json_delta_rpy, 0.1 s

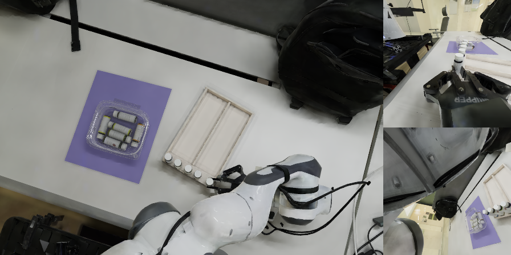R 435 -254 63, -13 94 -33, 99 12 -4, 22. Camera 353 -221 1334, 18 6 -98, 29 -96 -1

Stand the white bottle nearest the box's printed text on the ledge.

{"arm": {"rotation": {"roll": -0.1, "pitch": 0.1, "yaw": 0.1}, "grip": 0.00}}
